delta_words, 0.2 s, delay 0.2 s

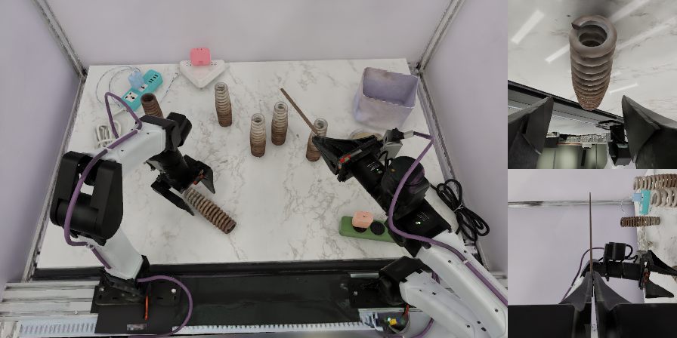R 135 635 428, -52 2 86, 1 100 -1, 3. L -149 871 405, 20 97 -17, 63 1 78, 75. Camera 936, -1 87 49, 100 1 0

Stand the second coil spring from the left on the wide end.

R right 0 close 3 L right 26 down 40 near 16 cw 2 open 1
